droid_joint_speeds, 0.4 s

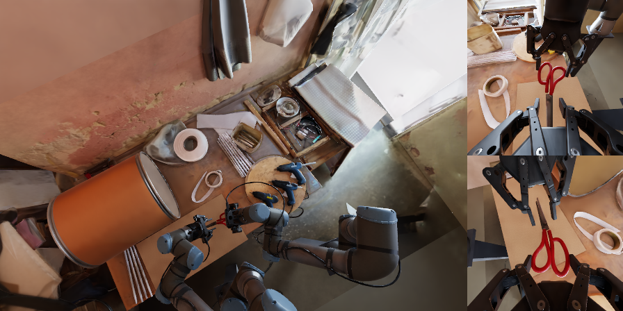R joints -29 -106 -115 -24 98 -15, 383 192 139, 10 46 -88, 98 -21 0, 81. L joints -50 -83 -127 -83 60 132, 389 284 154, 5 -61 -79, -100 -7 0, 46. Camera 345 183 1400, 27 -10 -96, -34 -94 0

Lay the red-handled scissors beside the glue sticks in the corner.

[0.00, 0.00, 0.00, 0.00, 0.00, 0.00, 0.54, -0.03, -0.02, -0.03, 0.06, -0.01, -0.02, 0.51]
